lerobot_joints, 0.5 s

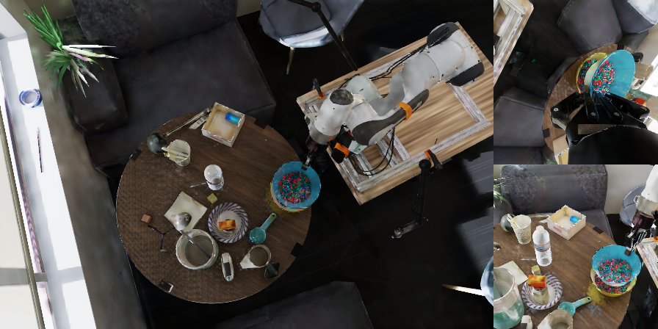R joints -4 -59 13 -164 27 125 49, 343 92 127, 34 25 -91, 76 50 42, 4. Camera 724 316 1455, -14 -24 -96, -88 47 1
{"j1.pos": -4.4, "j2.pos": -59.1, "j3.pos": 12.6, "j4.pos": -163.7, "j5.pos": 27.2, "j6.pos": 125.0, "j7.pos": 49.5, "grip.pos": 5}

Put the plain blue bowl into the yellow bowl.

{"j1.pos": -4.3, "j2.pos": -59.3, "j3.pos": 14.0, "j4.pos": -167.2, "j5.pos": 29.6, "j6.pos": 129.3, "j7.pos": 47.3, "grip.pos": 0}
